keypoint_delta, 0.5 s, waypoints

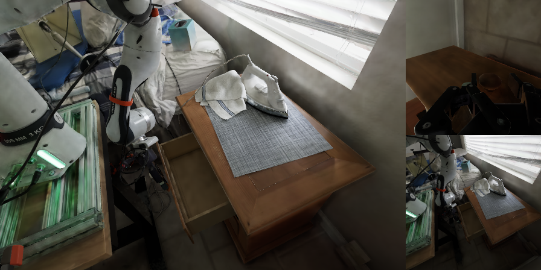R -247 722 395, 44 71 -55, -29 69 67, 53. Camera 815, -9 74 67, 99 12 0

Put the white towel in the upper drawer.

R506505496507489495503504506
